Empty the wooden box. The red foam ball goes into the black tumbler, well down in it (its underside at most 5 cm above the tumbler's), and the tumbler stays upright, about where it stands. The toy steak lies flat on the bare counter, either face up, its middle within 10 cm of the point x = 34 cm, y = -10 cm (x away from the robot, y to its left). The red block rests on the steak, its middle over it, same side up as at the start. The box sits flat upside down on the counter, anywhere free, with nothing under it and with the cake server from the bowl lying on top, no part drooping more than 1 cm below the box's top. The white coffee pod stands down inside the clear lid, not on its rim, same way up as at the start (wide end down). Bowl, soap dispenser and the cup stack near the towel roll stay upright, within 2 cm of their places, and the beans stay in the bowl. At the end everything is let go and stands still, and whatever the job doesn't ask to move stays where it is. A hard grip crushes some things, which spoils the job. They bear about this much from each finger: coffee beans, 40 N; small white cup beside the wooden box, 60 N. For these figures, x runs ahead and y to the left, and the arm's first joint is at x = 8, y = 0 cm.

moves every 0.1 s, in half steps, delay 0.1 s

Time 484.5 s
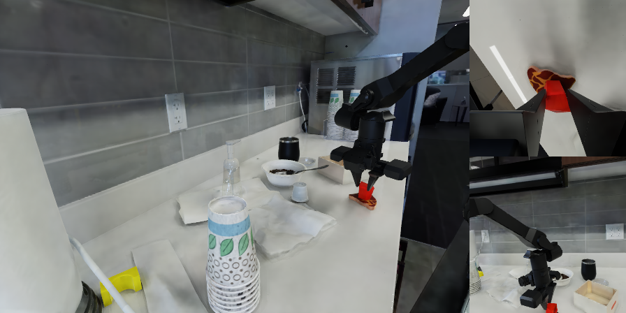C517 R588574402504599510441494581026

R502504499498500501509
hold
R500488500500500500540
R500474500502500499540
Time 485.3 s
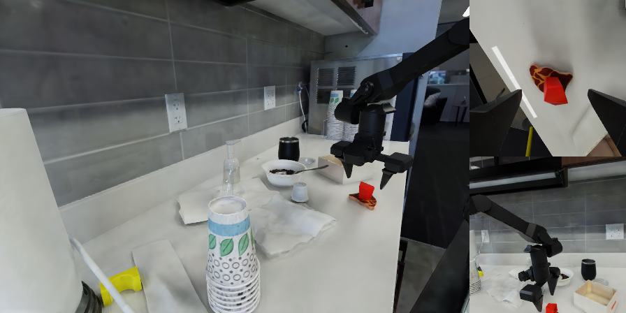C517 R588569402504600509441495581086

R501468502
R502478499
R500490500
hold
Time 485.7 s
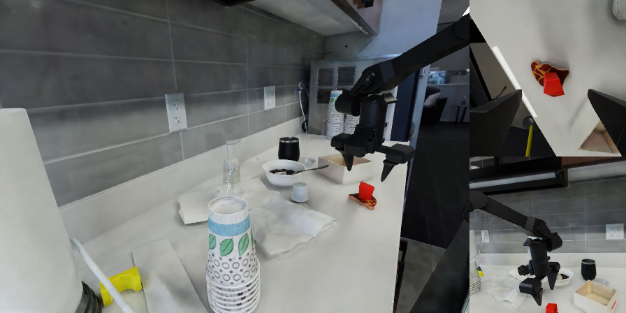C517 R588564402504600509441495581086

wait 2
R500500504
R502502514504494500500
R507506530510488502500
R512510543512482501500
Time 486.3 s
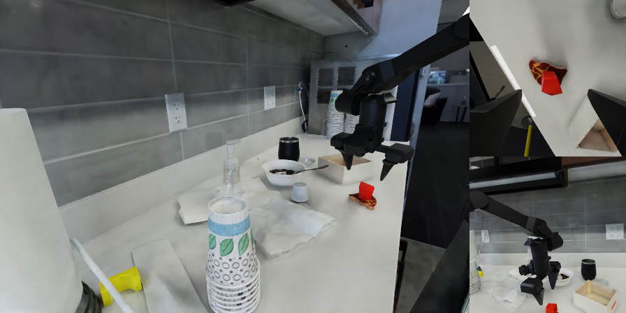C517 R588564404504599511440493580086

R516508557516478501500
R523510567521474497500
R529508575524470495500
R535508579527468492500
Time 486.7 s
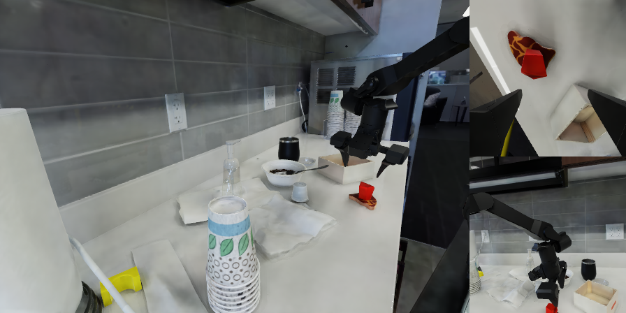C517 R592566416501597524428484567086

R544506579527466487500
R549502581528466485500
R555500578528468480500
R558498572529470477500
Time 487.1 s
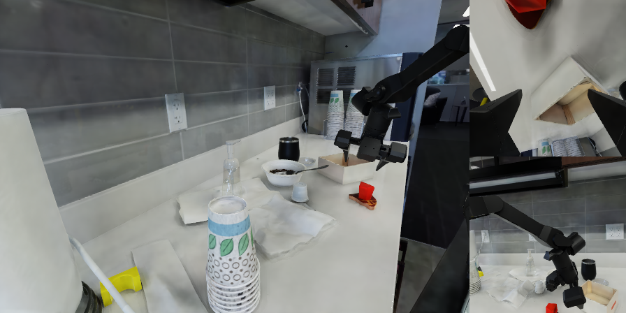C517 R600567432501591542413480545086

R561494564527472474500
R560492558523474474500
R558492548521478475500
R550490540518482476500
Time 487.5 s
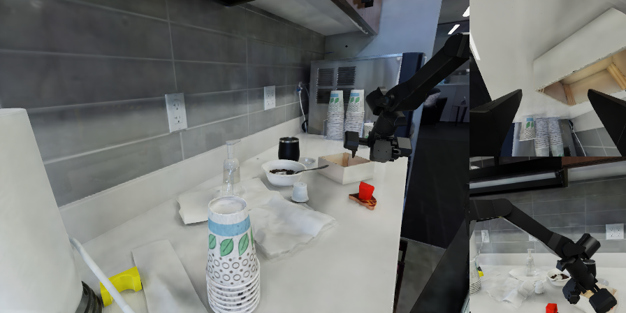C517 R612566444505581558404489524086

R543492530515486480500
R533492522510490484500
R521496512506494490500
R508500503
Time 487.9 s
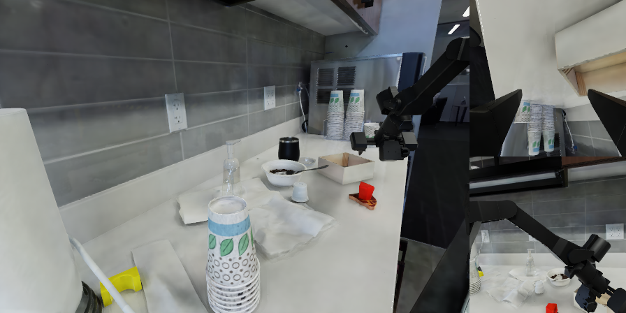C517 R619564450509574566401499514086

hold
hold
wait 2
R501508502
R502514504
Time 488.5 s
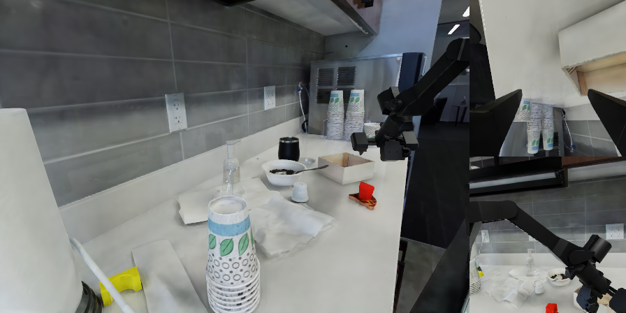C517 R620565450509574567401500513086

R502516504
R500512504
R501512502
R501512502
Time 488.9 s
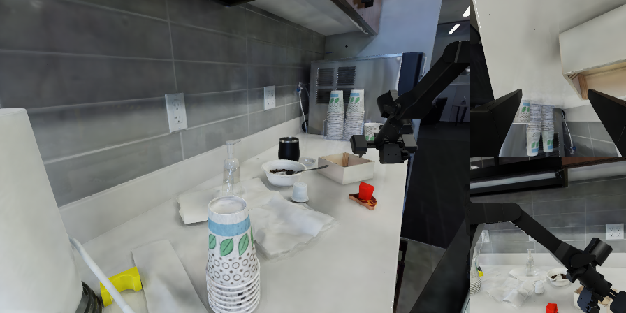C517 R620567451509574567401500513086

R501508502
R501508502
R501510502
R502510504
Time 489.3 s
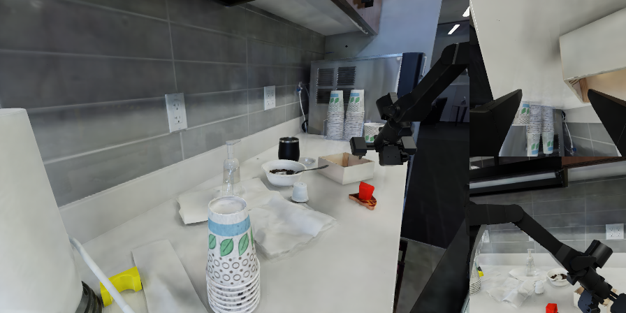C517 R620568451509574567401500513086

R502510504
R502510504
R500510504
R500510504
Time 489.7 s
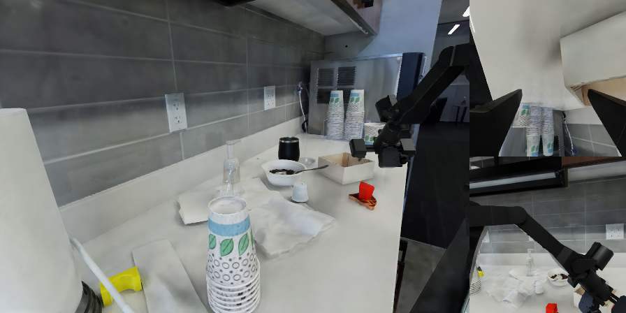C517 R620570452509574567401500513086

R502508504
R501504502500502500491
R499500503500500500491
R501502502500500500485
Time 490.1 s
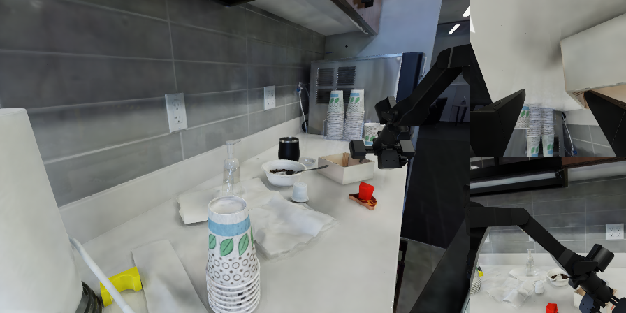C517 R620572453509574567401500513076

R501500502500500500486
R503502501500500500480
R502502499500500500493
R500502500500500500478
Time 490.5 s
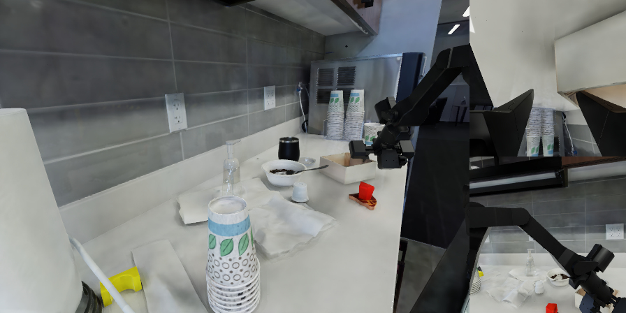C517 R620572453509574567401500514047

R500502500500500500494
R501500502500500500478
R498500501500500500493
R501500502500500500487
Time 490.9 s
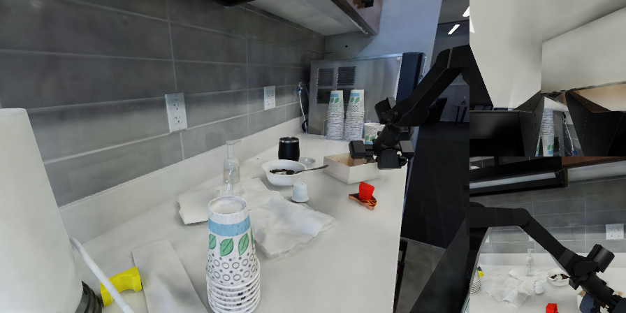C517 R620572453509574567401500513027

hold
R501502502500500500492
hold
R500502500
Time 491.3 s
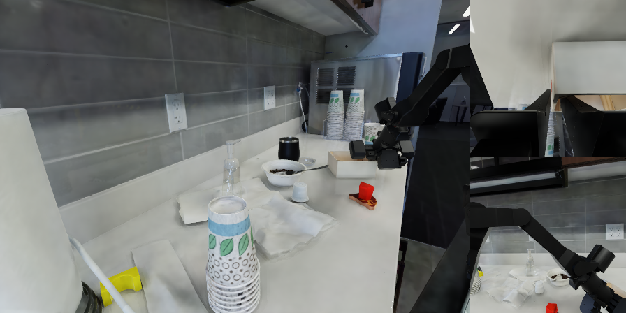C517 R620572453509574567401500514009

hold
R500502500500500500492
R500502500500500500492
hold
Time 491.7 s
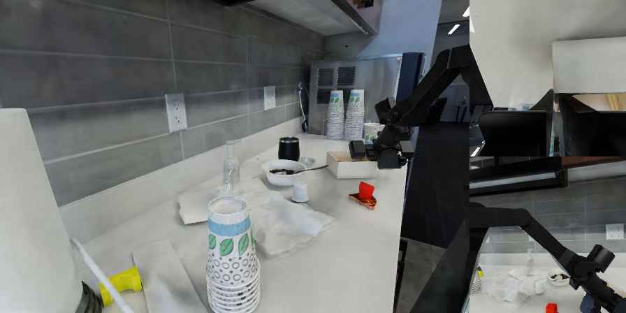C517 R620572453509574567401500514004

hold
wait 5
R500490500
R500478500
R500476504503502501496
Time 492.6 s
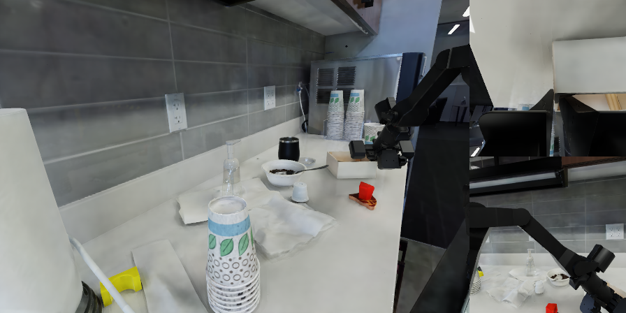C517 R620572453509574566401500514004

R499478507504504503496
R498486510506508508496
R498490510508512512496
R498494510510516517496
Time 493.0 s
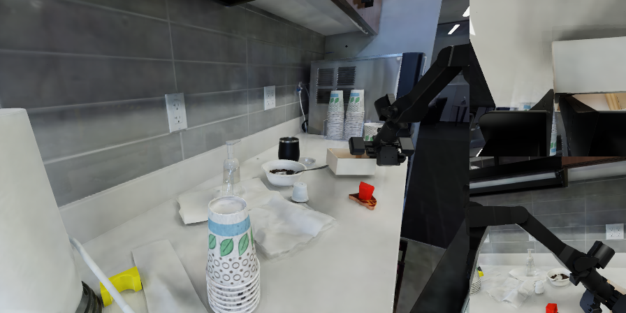C517 R620569454509574567402497517004

R498498510512520521496
R497498512515524526496
R496498515515524528496
R496496515515524528496
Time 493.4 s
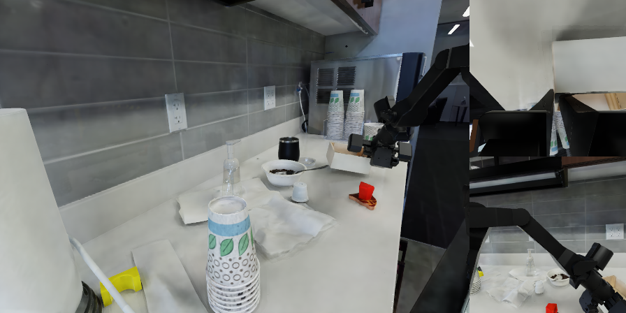C517 R620570456509570571407480531004

R496496515515524528496
R494496516516522530496
R496496515516522530496
R497494517515522531496
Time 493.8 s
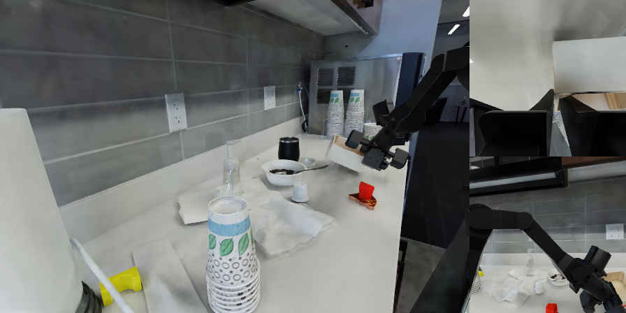C517 R619570458508564576419459543004

R495492518515522533496
R493490519515520533496
R494488520515520533496
R493488519515518533496
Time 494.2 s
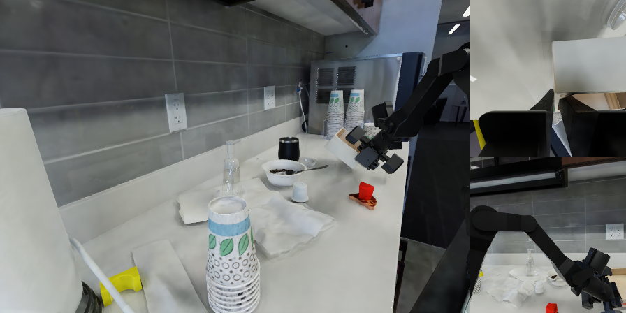C517 R618570461508559580435442549004

R493486519515518533496
R493486519515518533496
R494486520515518533496
R494486520514516535496
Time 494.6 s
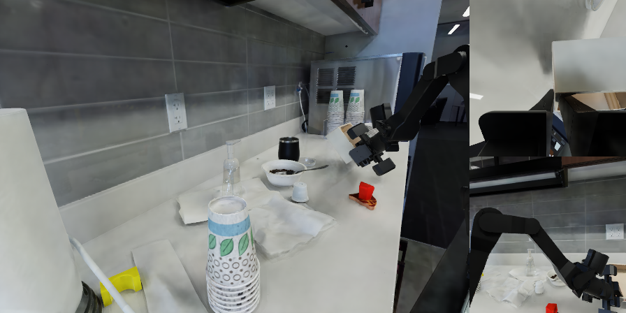C517 R617569464506553585460423551004

R494484520514516535496
R493486519514516535496
R494484520514516535496
R494482520514514535496
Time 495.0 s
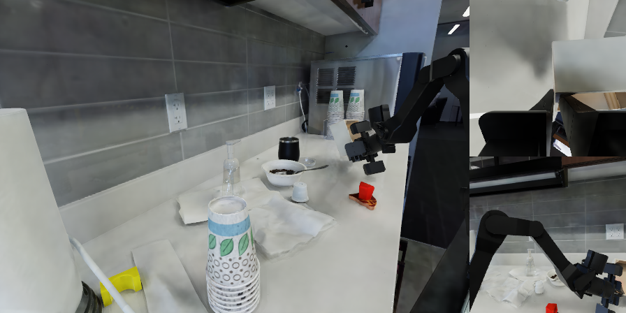C517 R615568468505547588486413547004

R493484519514514535496
R492486517515514537496
R493486519515512537496
R493488519513512538496
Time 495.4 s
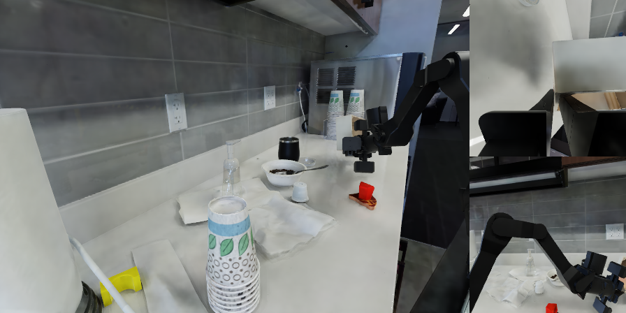C517 R614567471504540592514409539004

R497488517513512538496
R496490515513510538496
R496488515513510538497
R494488516513510538497
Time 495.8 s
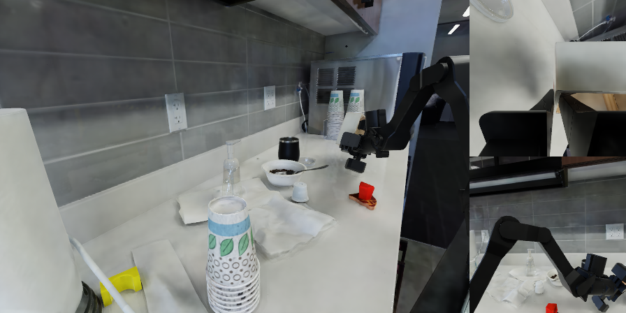C517 R613567474502534594540413530004

R493490514513510538497
R494490512513508538497
R498490510513508538497
R499490507508504523497
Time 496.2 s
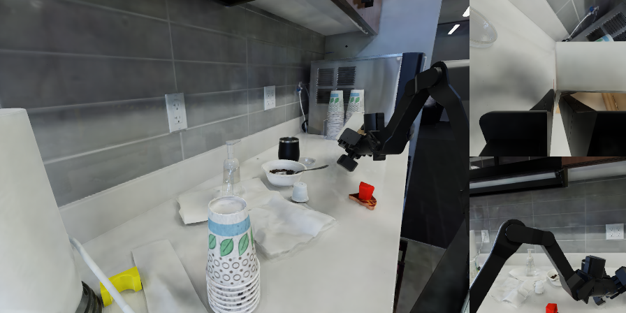C517 R611566476501527596563425520004

R497490508508504523497
R497486508512504530497
R497486508514506540497
R497488508513506541497
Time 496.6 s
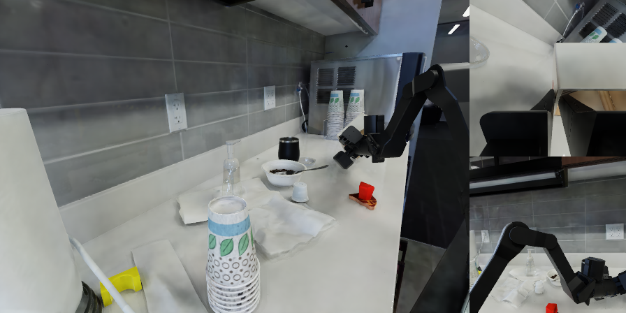C517 R611566477501521598578439512003

R498490505513504541497
R499490503513504541497
R499490503513504541497
R501492502512502539497
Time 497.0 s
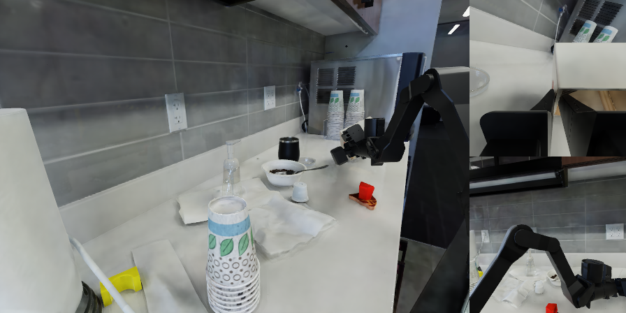C517 R610565478500514599592462505003

R501498502512502534497
R501500502510502531497
R500502500508500527497
R500502500508500523497
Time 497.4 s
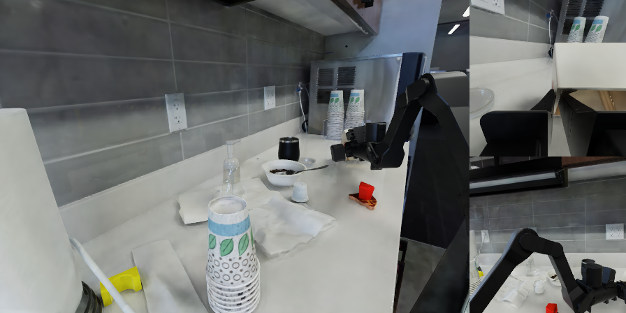C517 R610566479500508600599485501003

R500504500507500519498
R500504500506500517498
R498504501503500512498
R498504501501500506498
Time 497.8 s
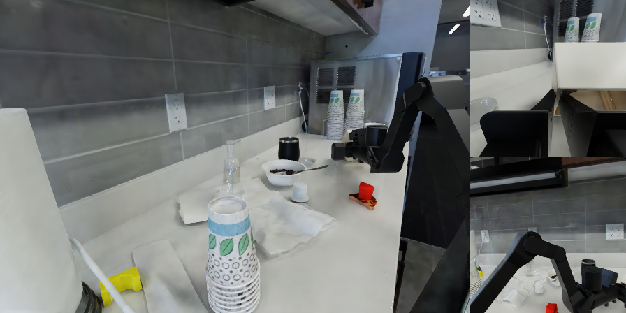C517 R610566479500503600600498500003

hold
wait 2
R500508491
R500514480
R500514482
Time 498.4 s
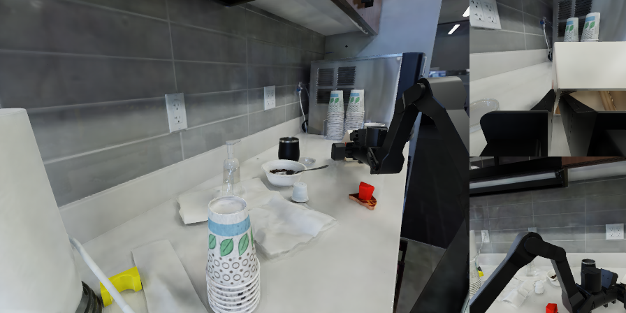C517 R610567478500502600600499500003

R500508491497500499514
R500504496493500499514
R499512494487500500526
R500510491483500501510
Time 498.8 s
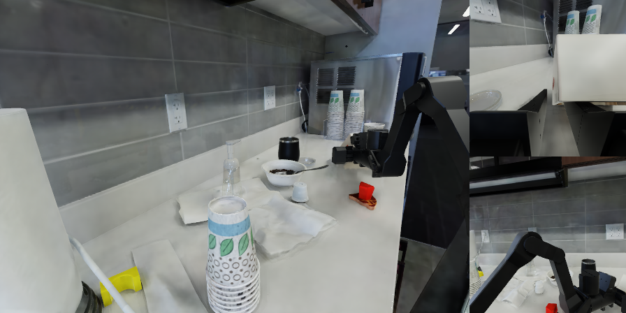C517 R610570475500507600600499500022

R501512484482500500507
R501514479482500500500
R501508484488500499500
R500508482489500501500
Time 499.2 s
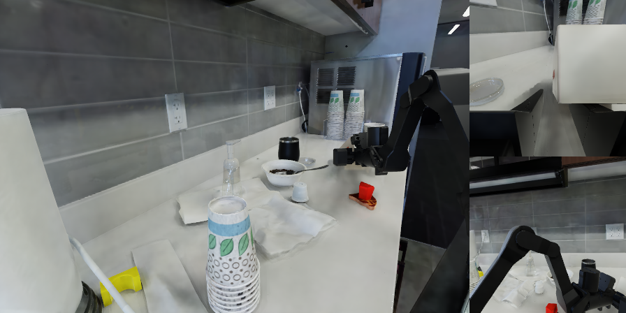C517 R610573472500520598600500500030

R501510479487500500500
R501508484489500501500
R499508485491500500500
R500510482488500499500
